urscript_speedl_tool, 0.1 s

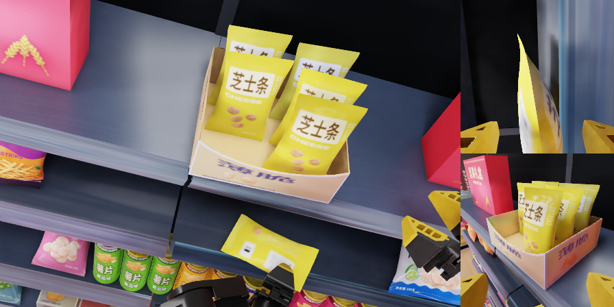R 424 556 403, -67 1 74, 74 1 67, 69. L 341 965 479, 41 5 91, -2 100 -4, 58. Camera 984, 18 76 62, 97 -24 0

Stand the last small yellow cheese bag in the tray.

speedl(in_tool([0.000, 0.000, 0.000, 0.00, 0.00, 0.00]), a=5) # right
rq_move(65) # right
speedl(in_tool([0.008, -0.003, 0.004, -0.01, 0.04, 0.00]), a=5) # left
rq_move(110) # left
